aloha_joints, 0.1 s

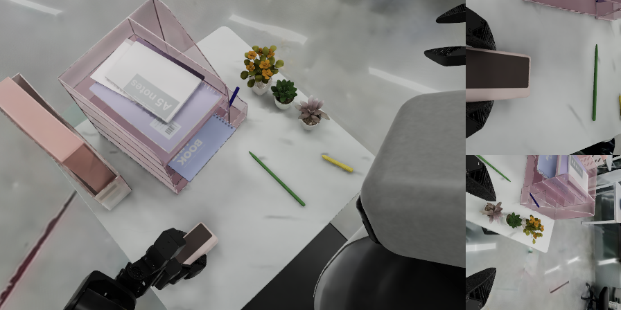R joints 22 -24 -71 -150 5 74 97, 268 -452 362, 76 30 -57, 36 -93 0, 92. L joints 101 112 55 -103 37 -2 -27, 321 184 28, 1 -64 -77, -100 -2 0, 65. Camera 153 204 970, 29 -26 -92, -67 -74 0
[1.760, 1.963, 0.954, -1.795, 0.646, -0.035, -0.474, 0.70, 0.377, -0.417, -1.241, -2.623, 0.091, 1.285, 1.693, 1.00]

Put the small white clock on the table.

[1.790, 1.988, 0.949, -1.759, 0.639, -0.063, -0.460, 0.91, 0.377, -0.417, -1.241, -2.623, 0.091, 1.285, 1.693, 1.00]
